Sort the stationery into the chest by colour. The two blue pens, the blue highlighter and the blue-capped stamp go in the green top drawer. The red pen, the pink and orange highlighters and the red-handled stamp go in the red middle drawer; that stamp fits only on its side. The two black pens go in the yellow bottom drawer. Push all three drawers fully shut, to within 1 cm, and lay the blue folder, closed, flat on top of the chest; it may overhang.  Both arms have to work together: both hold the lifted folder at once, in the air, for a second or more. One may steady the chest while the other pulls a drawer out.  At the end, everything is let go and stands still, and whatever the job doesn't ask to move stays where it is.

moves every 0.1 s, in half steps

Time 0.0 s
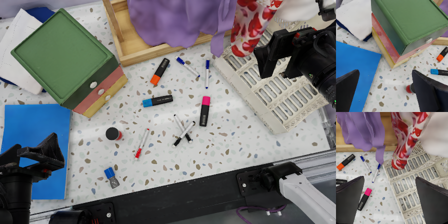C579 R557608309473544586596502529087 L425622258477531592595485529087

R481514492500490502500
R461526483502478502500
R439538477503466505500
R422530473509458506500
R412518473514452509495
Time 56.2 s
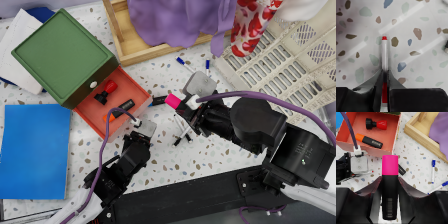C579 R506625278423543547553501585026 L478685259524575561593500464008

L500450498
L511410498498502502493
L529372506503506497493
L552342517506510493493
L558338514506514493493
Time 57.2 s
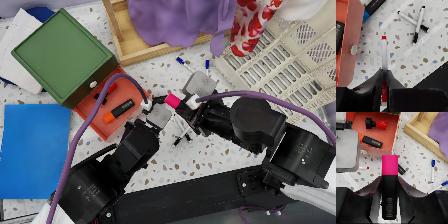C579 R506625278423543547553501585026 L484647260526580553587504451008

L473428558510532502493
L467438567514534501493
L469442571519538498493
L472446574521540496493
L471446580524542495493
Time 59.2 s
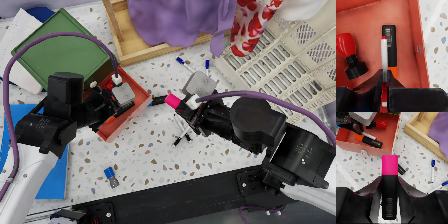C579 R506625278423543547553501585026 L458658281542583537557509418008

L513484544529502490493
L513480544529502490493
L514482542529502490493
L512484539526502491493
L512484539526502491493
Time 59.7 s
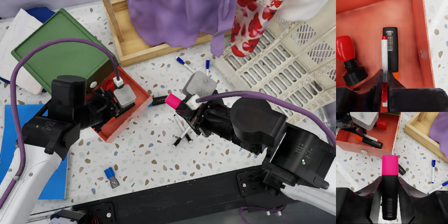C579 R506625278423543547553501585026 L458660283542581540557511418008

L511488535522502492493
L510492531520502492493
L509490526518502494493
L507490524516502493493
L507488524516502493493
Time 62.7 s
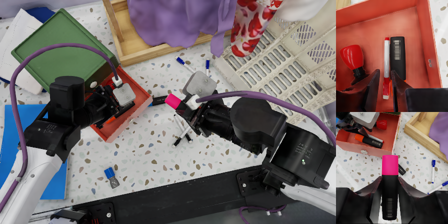C579 R506625278423543547553501585026 L460660287546575547556517419021

hold
hold
L501504496
L501504496
L501478496
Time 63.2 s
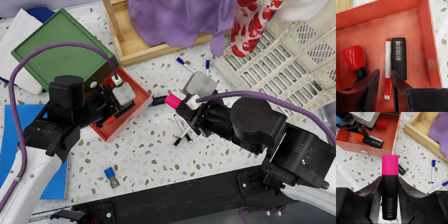C579 R506625278423543547553501585026 L460659287546575548556517419021

L501452496
L504426491502502502500
L506414481503506505500
L504432470501506506500
L510440451505514513500
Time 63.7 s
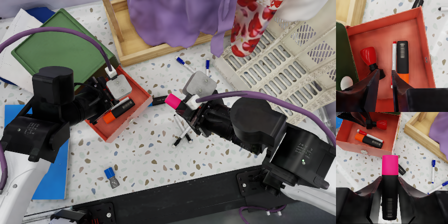C579 R506625278423543547553501585026 L460645288546574550556519419021

L522450435510520521500
L529454422515528526500
L527448422520530529500
R475510503499488496490 L520458426524528534500
R452518504500476492490 L519468428524528540500
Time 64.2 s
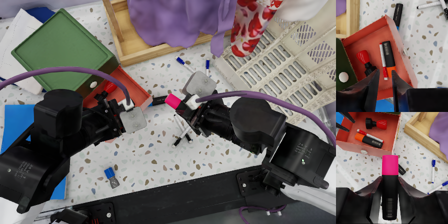C579 R505626278423544546552501585026 L468635274548573548536534413021

R425526507499462485490 L517492438523526544500
R407520507501452486490 L512512445523524548500
R397504505504444491490 L503542458522520552509
R398498501504442493490 L497568465521518556509
R398500497504438491490 L495588476521514557513
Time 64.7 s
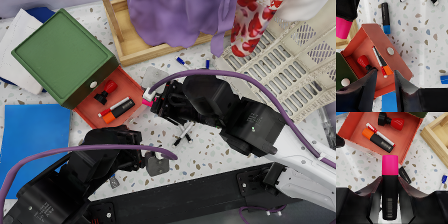C579 R492634281421554528533499594026 L475635264542577548511549413029

R401504493502438488490 L496590489523512556507
R404506492501436486490 L498586500528510551510
R406508488499436485490 L501584506528510549506
R409508485497436483490 L499568512524506540506
R412510479496436481490 L497546516522502531500
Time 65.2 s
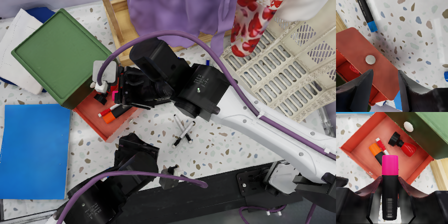C579 R470636286421562502499496600026 L477653259524583551483555418042

R418514474496434479490 L494520517519498518500
R421518467494434478490 L493510515516498512500
R443542459492442478490 L490510510510498510500
R464566456488450479490 L489514506508498510500
R498588451486464481490 L489514504506498511500
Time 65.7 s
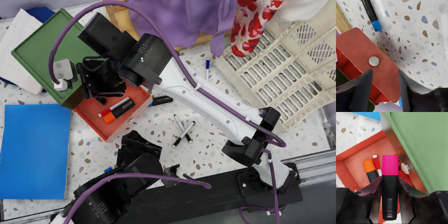C579 R454641288430569482470495595026 L478653260522581555481559421043

R510584453486476487490 L489516502506498511500
R511558457489482494490 L489514502504498509500
R498526469495486505490 L494510501503500507500
R482484478503488517490 L496502501
R482482480504490519490
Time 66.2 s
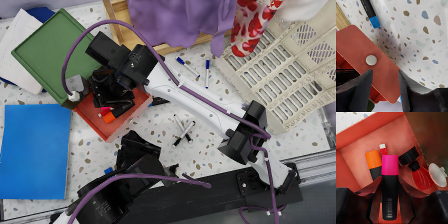C579 R458658285439575474466505594026 L476655261518580557479559422043

R486482479503490517490
R484476478501490516490
R482470480501490516490
R484472478501490515490
R489478475499490512490
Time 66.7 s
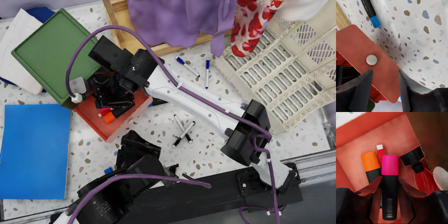C579 R457661286438574475466503594026 L476655261518580557479560422043

R491482474499490512490
R491478476499490512490
R493476474498490510490
R493474474498490510490
R496474472496490507490
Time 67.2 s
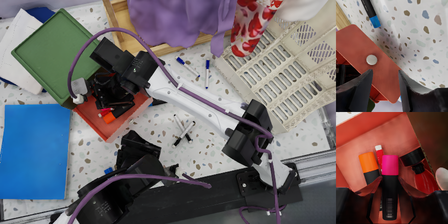C579 R457663286437573475466502594026 L476655261518580557479560422043

R496474472496490507490
R496474472496490507490
R497476475496492507490
R498478479499494506490
R499482487
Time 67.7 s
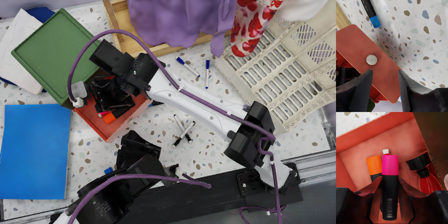C579 R456660283436571472462502592026 L476655261518580557479560422043

R497488497
hold
R499506504
R499506506
R499506506
R499506504
R499506504
R499506504
R499506504
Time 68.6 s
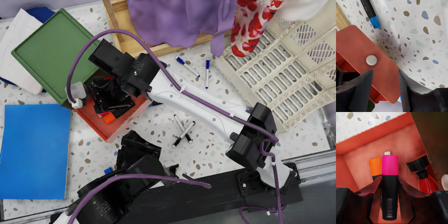C579 R456659282435570472461501592026 L476655261518581556479559422043

R501506504
R502506502
R502506502
R502506502
R502506502
R502506502
R502506502
R502506502
R502506502498500498514
R502506502498500498513
R502504502498500498512
R502504502
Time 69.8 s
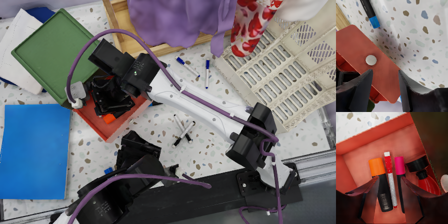C579 R456658282435570472461501592038 L476655260518581556479559422043

R502504502
R502504502
R502504502
R500476500
R500448500
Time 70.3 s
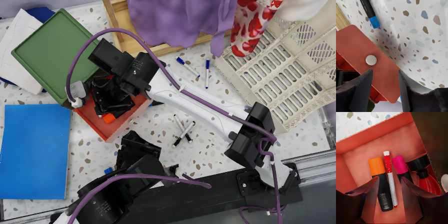C579 R456658283435571471462502592038 L476655260518581556479559422043

R510420500500502502500
R525410497
R532436493497504495500
R552440488495506495500
R567444492495510495500
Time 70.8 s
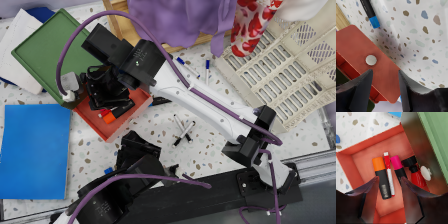C579 R457646283434570472462501593038 L476655260518581556479559422043

R584438491495512495500
R594418491498514500500
R594406491501516504500 L503502505503502503500
R592412489499516504500 L504504509505506507500
R592426489498516502500 L508508520510514519505
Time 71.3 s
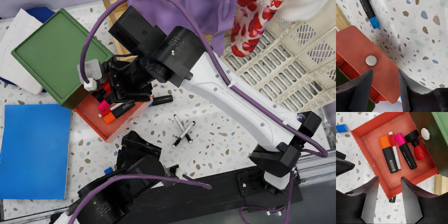C579 R473635285433570478471502596038 L476655260518581556477559423044

R592440489496516499500 L512514531517520528505
R597456488495516497500 L514514538521524535507
R601460489495516497500 L514514540523526536500
R602470491496516499500 L504514548523526536505
R602478493496516501500 L493514552523526536500
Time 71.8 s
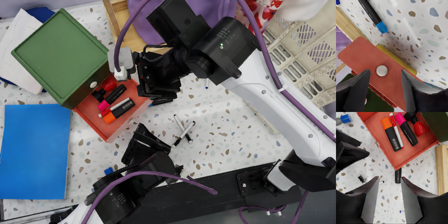C579 R490628287432571484481504598038 L481657266514579560455559433052

R601494495498514502500 L469514559519518528500
R595502498500512502500 L448512563514510521500
R586516498501508504500 L432508569511502515500
R578524500503504507500 L433508564506502509500
R571534505504502509500 L439508559505506505500
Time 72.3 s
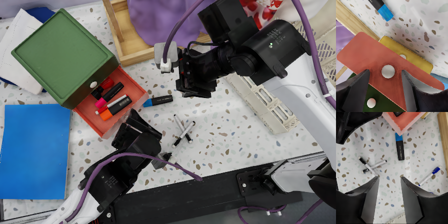C579 R510632289433574490493507600038 L472658277508576564446558439053

R561536509506500509500 L439506557503506503500
R557540512508500512495 L439506557503506503500
R553542511510500512495 L441504555502506500500
R553542511512500513495 L441506555502506500500
R549540510512498513500 L444508554502506500500
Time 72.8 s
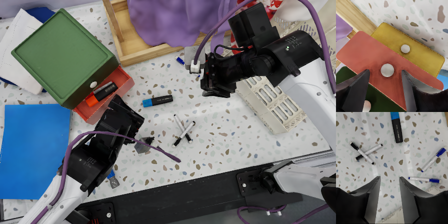C579 R524644293433574494499507600033 L460658287508576564446558439053

R531522509512496513500 L463508541502506500500
R525518507512496511500 L475506533502506500500
R520516504510496510500 L484502527504506501500
R521520498508496510500 L484498527
R519516496506496509500 L484496527
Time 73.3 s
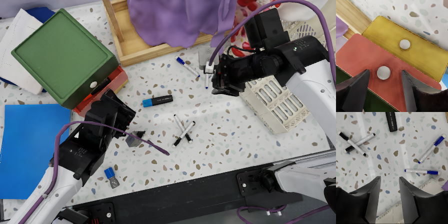C579 R531650296432573497501505600033 L455660291509577563444556439053

R517512497506496509500 L484494525
R511506494508496510500 L487494524
R508506491506496509500 L487494522
R504506489504496509500 L489492522
R504504491504496509500 L490492520
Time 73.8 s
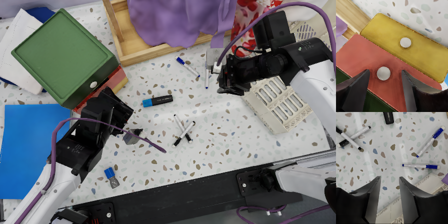C579 R535653297432573499502503600033 L454660293509577563443556439053

R504504491504498509500 L488492520
R504504491504498509500 L488494520
R500502490504498509500 L488494518
R496496489504496509500 L490494516
R493494486504496509500 L493494515
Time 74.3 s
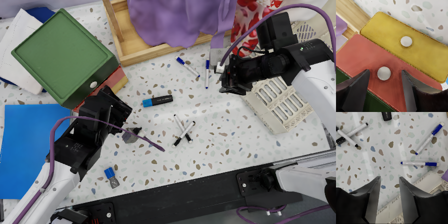C579 R537654298432573500503503600033 L453660294509577563443556440053

R493492484502496509500 L493494515
R493492484502496509500 L493494515
R493494484502496509500 L495494513
R493494486503496507500 L498494510
R495494493 L501494506
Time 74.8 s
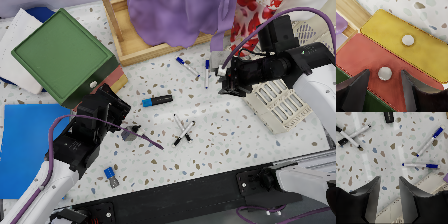C579 R536653297430571500501502600033 L452659295509576564444557440053

R496498499 L499496504
L497496503
hold
L498498502
hold
